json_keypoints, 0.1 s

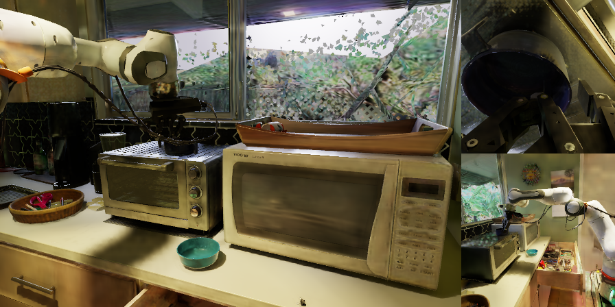R 770 36 296, 25 25 -94, -82 56 -7, 33. Camera 52 -625 438, 85 49 -19, 50 -87 -1
{"arm": {"points": [739.6, 5.6, 407.8, 791.4, 20.8, 297.4, 748.1, 50.4, 293.7]}}

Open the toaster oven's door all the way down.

{"arm": {"points": [737.2, 6.0, 407.7, 788.4, 21.5, 297.1, 745.6, 50.7, 293.6]}}
